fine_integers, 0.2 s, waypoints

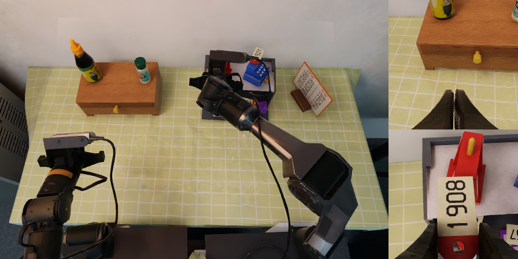R 428 -33 224, 66 -9 -75, -12 -99 1, 29. L 223 321 250, 83 12 -54, 11 -99 -6, 0. Camera -13 19 861, 40 2 -91, 2 -100 -1
42775,-3289,22374,28805,-1694,10991,2939,22254,32083,24992,-26653,-1012,-14504,0

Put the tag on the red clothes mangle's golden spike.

43126,-4550,24617,28764,-2130,11243,0,21535,31696,24681,-26852,-809,-14337,0
